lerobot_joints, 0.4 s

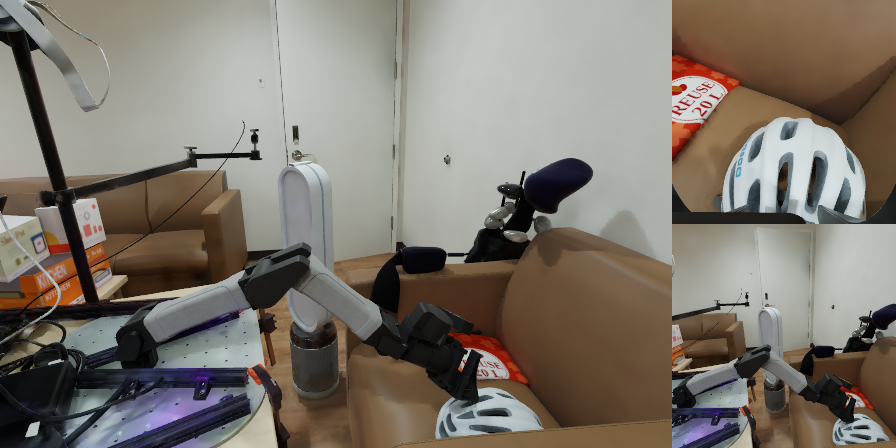R joints -4 159 116 10 -10 -19, 668 -30 -66, 83 12 -54, 25 -95 19, 59. Camera 351 -575 508, 8 95 -30, 100 -10 -3
{"j1.pos": -3.8, "j2.pos": 159.5, "j3.pos": 116.5, "j4.pos": 10.0, "j5.pos": -9.9, "j6.pos": -19.3, "grip.pos": 80}

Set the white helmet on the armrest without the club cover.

{"j1.pos": -3.9, "j2.pos": 167.5, "j3.pos": 128.5, "j4.pos": 6.7, "j5.pos": -10.4, "j6.pos": -18.5, "grip.pos": 80}
